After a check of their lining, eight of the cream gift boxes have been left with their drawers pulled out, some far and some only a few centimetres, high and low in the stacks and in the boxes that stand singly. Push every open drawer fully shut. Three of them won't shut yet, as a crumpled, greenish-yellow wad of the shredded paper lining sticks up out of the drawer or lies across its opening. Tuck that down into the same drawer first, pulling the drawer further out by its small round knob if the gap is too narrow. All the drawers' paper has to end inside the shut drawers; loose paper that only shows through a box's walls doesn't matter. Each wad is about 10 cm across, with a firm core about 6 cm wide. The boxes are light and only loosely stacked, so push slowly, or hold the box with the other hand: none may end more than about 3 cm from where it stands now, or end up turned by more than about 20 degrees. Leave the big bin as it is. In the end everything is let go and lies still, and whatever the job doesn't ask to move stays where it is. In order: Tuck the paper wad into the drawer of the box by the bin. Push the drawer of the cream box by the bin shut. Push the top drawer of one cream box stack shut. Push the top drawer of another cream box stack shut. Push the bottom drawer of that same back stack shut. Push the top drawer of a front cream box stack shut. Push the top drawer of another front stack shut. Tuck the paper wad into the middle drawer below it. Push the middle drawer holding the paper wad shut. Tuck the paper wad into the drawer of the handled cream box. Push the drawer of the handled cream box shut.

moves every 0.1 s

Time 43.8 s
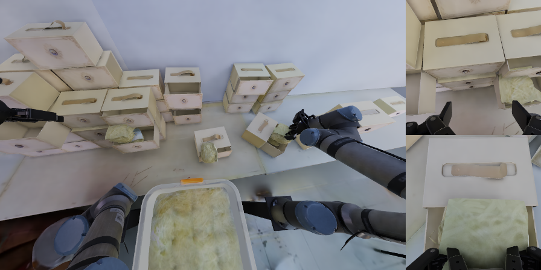C561 R642665343474594521564500577053 L367593315496588547600502504088

R490515488
R491518488
R491519488
R492517490
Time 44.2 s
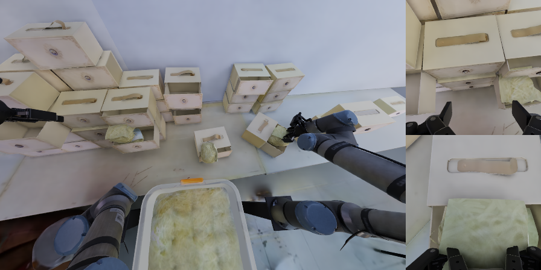C561 R639669340474594522564500577053 L367593315496588547600502504088

R494518493
R496519496
R498521498
R499521499
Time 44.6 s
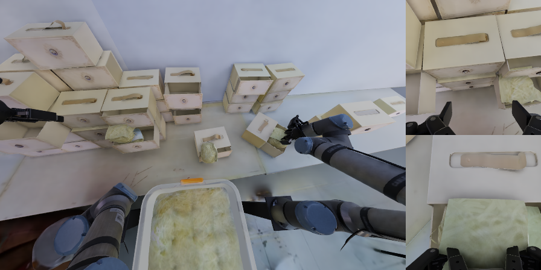C561 R638673339474594522564500577053 L367593315496588547600502504088

R499520499
R499519499
R499517499
R499515500
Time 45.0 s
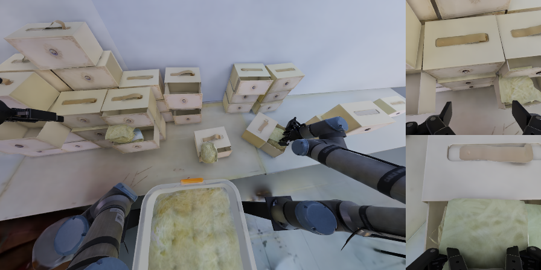C561 R638678338474594522564500577053 L367593315496588547600502504088

R500514500
R500512500
R500511500
R500511500
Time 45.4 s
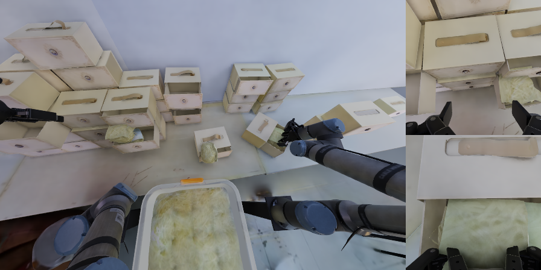C561 R638681339474594522564500577053 L367593315496588547600502504088

R500510500
R500509500
R500508500
R500507500
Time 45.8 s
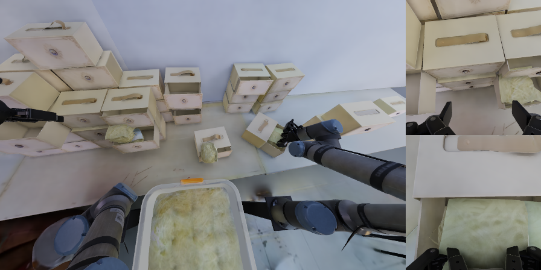C561 R638683339474594522564500577053 L367593315496588547600502504088

R500507500
R500506500
R500506499
R500506499
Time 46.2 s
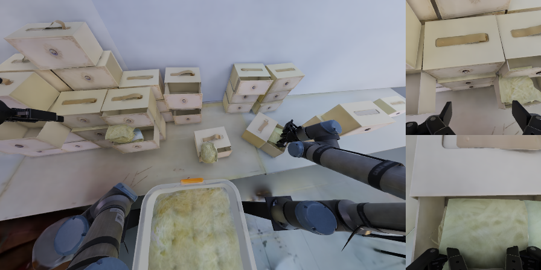C561 R638684339474594522564500577053 L367593315496588547600502504088

R500506499
R500505500
R500505500
R500505500
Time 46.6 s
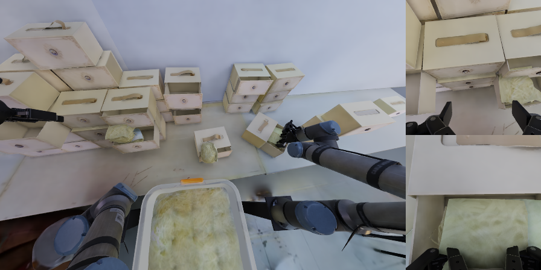C561 R638685339474594522564500577053 L367593315496588547600502504088

R500505500
R500505500
R500505500
R500504500
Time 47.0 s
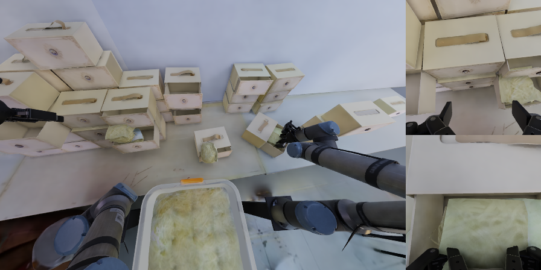C561 R638686339474594522564500577053 L367593315496588547600502504088

R500504500
R500503500
R500502499
hold
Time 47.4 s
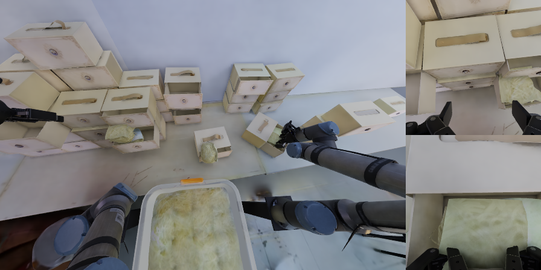C561 R638686339474594522564500577053 L367593315496588547600502504088

hold
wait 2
R500500500500500500514
R500500500500500500512
R500500501500500500512
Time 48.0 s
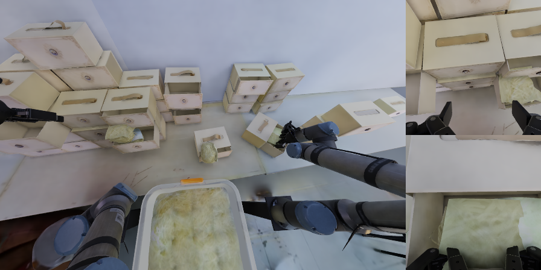C561 R638687338474594522564500577055 L367593315496588547600502504088

R500500501500500500512
R500500501500500500507
hold
hold
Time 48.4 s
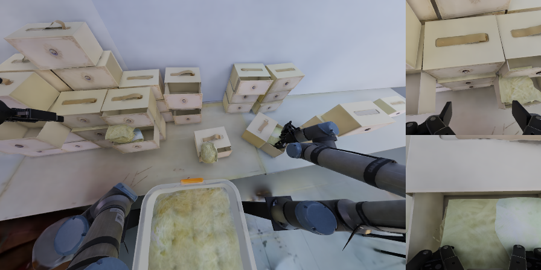C561 R638687338474594521564500577065 L367593315496588547600502504088

hold
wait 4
R501482498
R503465497
R509446493502500503460
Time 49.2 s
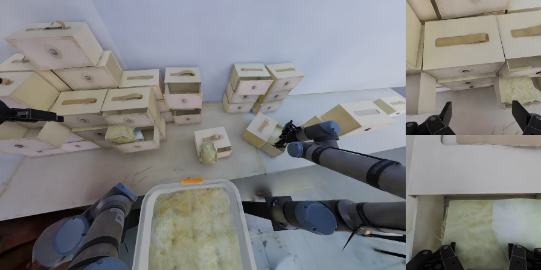C561 R638683338474594521564500577065 L367593315496588547600502504088

R515433490505500505460
R524437486510500512460
R531444482514500517490
R537452480517500522460
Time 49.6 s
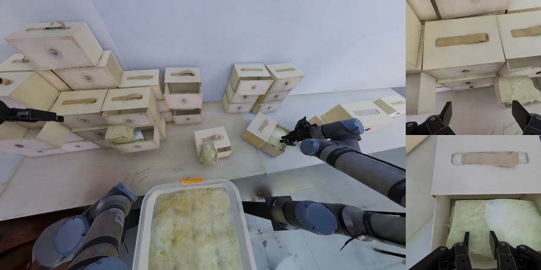C561 R643669335466590528564501577029 L367593315496588547600502504088

R541458478520500524466
R541463478520500525475
R541465478520500524476
R531474484515500518490
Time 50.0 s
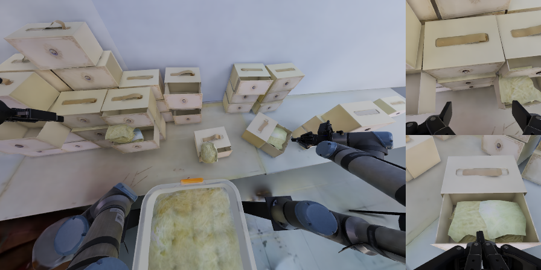C561 R653660330449576541564501577000 L367593315496588547600502504088

R521483489510500512500
R512489494506500507500
R506495497503500503500
R502497499
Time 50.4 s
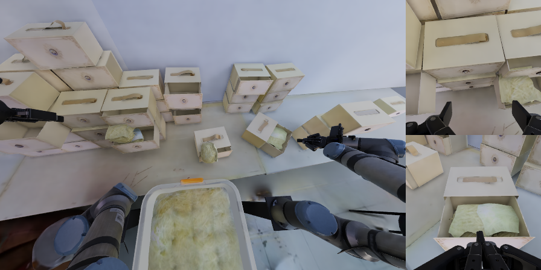C561 R657656328444569546564500577000 L367593315496588547600502504088

hold
hold
hold
hold
R502514503
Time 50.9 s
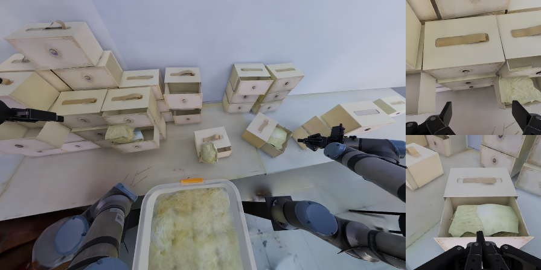C561 R657656328443568546564500577000 L367593315496588547600502504088

R509544506
R514572506
R514580504
R511564502
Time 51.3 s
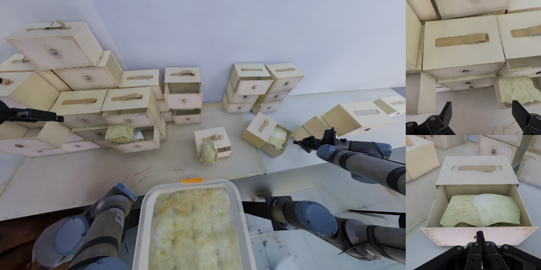C561 R660669330444569546564500577000 L367593315496588547600502504088

R507543500
R503524499
R502512499
R501506499
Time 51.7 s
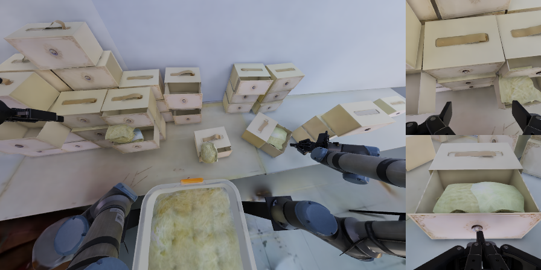C561 R661677330444569546564500577000 L367593315496588547600502504088

R500503499
hold
hold
hold
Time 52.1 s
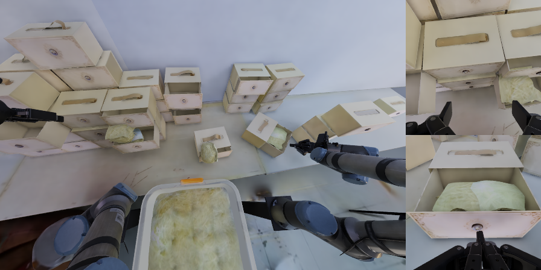C561 R661678329444569546564500577000 L367593315496588547600502504088

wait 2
R495498503
R490498506
R486497510
R484497511
R482497513
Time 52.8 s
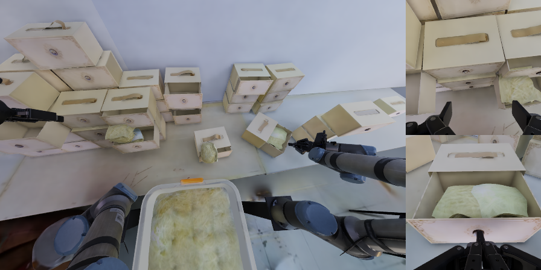C561 R658677331444568546564500577000 L367593315496588547600502504088

R481498514
R481499515
R482500514
R482500514
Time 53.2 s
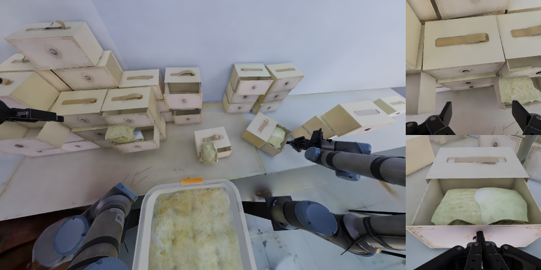C561 R654677335444569546564500577000 L367593315496588547600502504088

R482500514
R481500514
R482501513
R482501514
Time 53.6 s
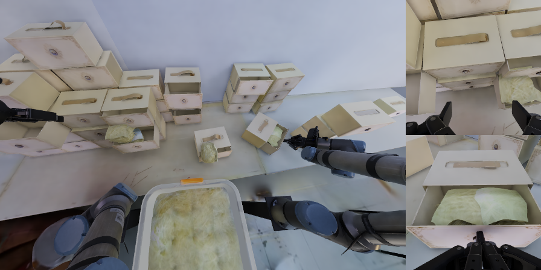C561 R650677338444568546564500577000 L367593315496588547600502504088

R482501514
R481501515
R482500514
R482500514
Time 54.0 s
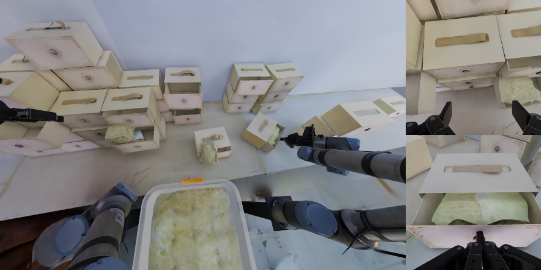C561 R645677341444569546564500577000 L367593315496588547600502504088

R482500515
R481500516
R483500515
R482500515
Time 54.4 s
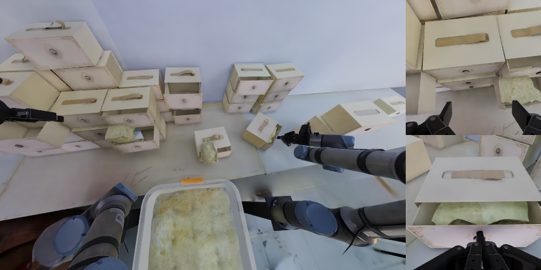C561 R641677345444569546564500577000 L367593315496588547600502504088

R482500515
R481500515
R483500514
R484499514
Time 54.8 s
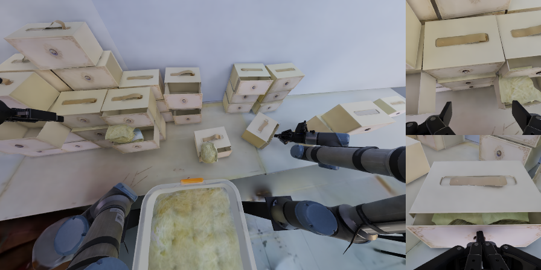C561 R637677348444569546564500577000 L367593315496588547600502504088

R485499513
R486499512
R488498511
R489498509
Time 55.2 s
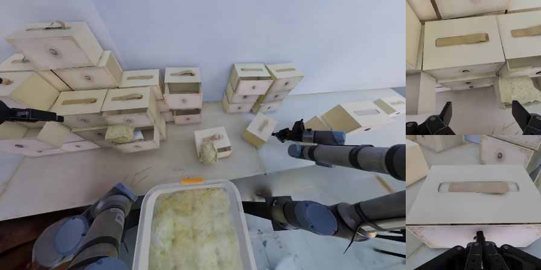C561 R634677351444569546564500577000 L367593315496588547600502504088

R490498509
R492498507
R495499505
R502497500
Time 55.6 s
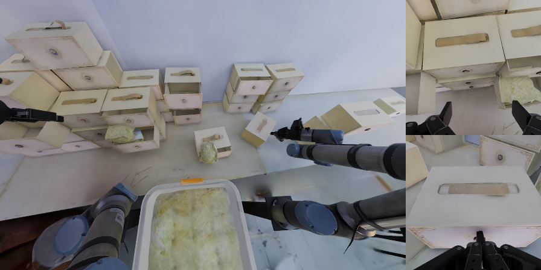C561 R632676352444569546564500577000 L367593315496588547600502504088

R508495496501501500500
R513493492
R516491490501502501500
R514493490
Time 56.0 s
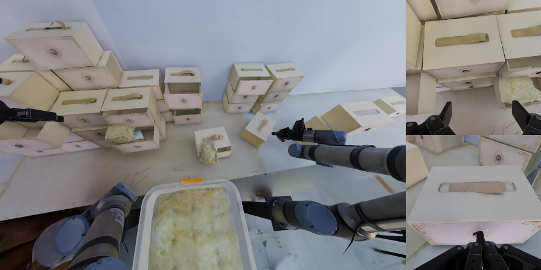C561 R635675351444568547564500577000 L367593315496588547600502504088

R519477490501506501500
R523461491501510501500
R525453492502512501500
R525451492502512501500
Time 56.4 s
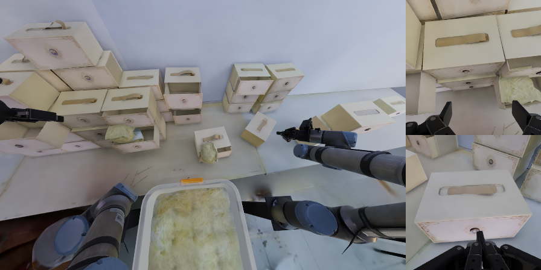C561 R639668349447567551569500572000 L367593315496588547600502504088

R518463494501509500500
R512475496501506500500
R507486498500504500500
R504493499
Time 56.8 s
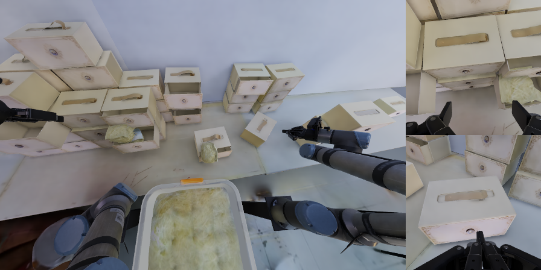C561 R643661347450567555573499568000 L367593315496588547600502504088

R502497500
R501498500
hold
hold
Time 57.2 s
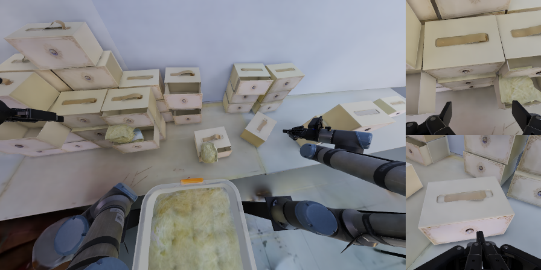C561 R643660347450567555574500567000 L367593315496588547600502504088

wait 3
R499500503
R496500512499502498500
R492498527497505496500
R486495544495509494500
